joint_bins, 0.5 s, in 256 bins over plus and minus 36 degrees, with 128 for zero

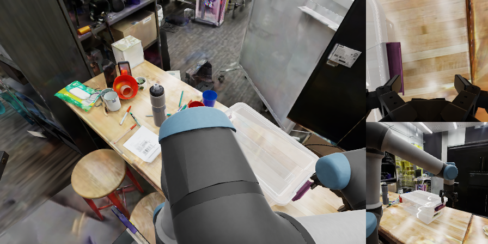R joints -219 -82 108 -115 -90 -27, 481 -215 172, -1 0 -100, -21 -98 0, 85. Camera -1 -1 848, 49 41 -77, 64 -77 0

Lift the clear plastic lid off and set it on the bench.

128 128 128 128 128 128 253
